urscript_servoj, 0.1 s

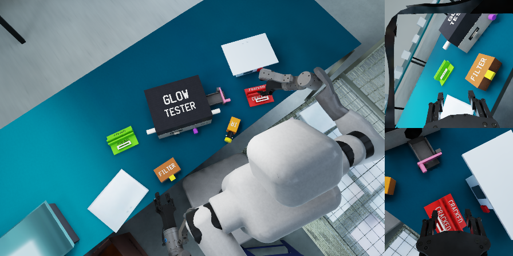R joints -15 46 4 -114 -7 38 52, 396 -285 153, 49 32 -81, 77 -59 24, 54. L joints 76 -10 -33 -117 37 -51 -4, 134 328 169, 94 -13 -31, -33 -59 -74, 49. Camera 64 237 1263, 24 -12 -96, -43 -90 1
servoj([-0.2577, 0.8012, 0.0695, -1.9818, -0.1247, 0.6672, 0.9065]) # right
rq_move(66) # right
servoj([1.3275, -0.1779, -0.5822, -2.0438, 0.6451, -0.8830, -0.0698]) # left
rq_move(82) # left

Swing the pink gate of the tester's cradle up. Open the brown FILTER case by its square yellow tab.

servoj([-0.2058, 0.8082, -0.0106, -1.9777, -0.1630, 0.6850, 0.9029]) # right
rq_move(69) # right
servoj([1.2845, -0.1866, -0.5602, -1.9835, 0.8169, -0.9136, 0.0715]) # left
rq_move(84) # left
